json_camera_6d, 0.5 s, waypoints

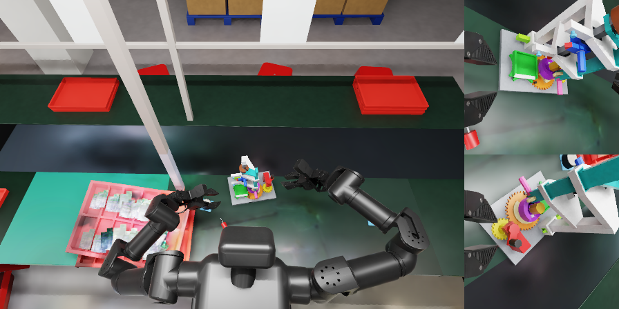R 263 130 1267, -51 13 85, 51 -75 42, 31. L -76 215 1249, 62 9 78, 27 91 -32, 37. Camera 1319, -2 -53 -85
{"right": {"position": [0.263, 0.130, 1.267], "rotation": [-0.696, -0.645, -0.315, 0.509, -0.753, 0.416], "gripper": 0.031}, "left": {"position": [-0.076, 0.215, 1.249], "rotation": [0.739, -0.406, -0.537, 0.266, 0.909, -0.321], "gripper": 0.037}}

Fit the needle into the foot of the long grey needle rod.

{"right": {"position": [0.313, 0.177, 1.222], "rotation": [-0.423, -0.742, -0.520, 0.661, -0.646, 0.383], "gripper": 0.033}, "left": {"position": [-0.066, 0.243, 1.252], "rotation": [0.871, -0.064, -0.488, -0.071, 0.965, -0.254], "gripper": 0.040}}
